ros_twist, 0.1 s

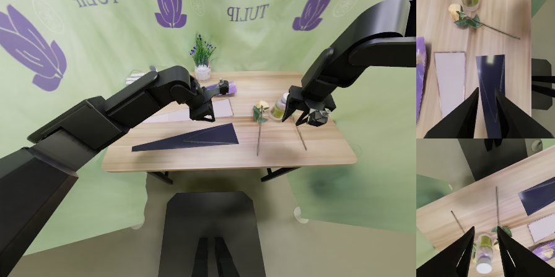R 450 -253 152, -13 5 -99, 38 93 -1, 40. L 503 -2 111, 4 -52 -85, -100 -8 1, 29. Base. Camera 218 19 465, 48 -2 -88, -2 -100 1

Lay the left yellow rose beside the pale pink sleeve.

right_twist: {linear: {x: 0.000, y: 0.000, z: 0.000}, angular: {x: 0.00, y: 0.00, z: 0.00}}
right_gripper: {position: 0.039}
left_twist: {linear: {x: 0.000, y: 0.000, z: 0.000}, angular: {x: 0.00, y: 0.00, z: 0.00}}
left_gripper: {position: 0.029}
cmd_vel: {linear: {x: 0.049, y: 0.016}, angular: {z: 0.00}}
